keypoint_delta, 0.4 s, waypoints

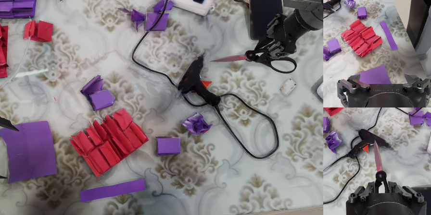R 230 830 425, -34 94 0, 0 0 100, 30. L -311 798 176, 50 86 -6, -11 0 -99, 100. Camera 925, 0 94 33, 100 0 0

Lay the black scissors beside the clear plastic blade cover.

R545529519507500510500500473 L500500500499500496501500504
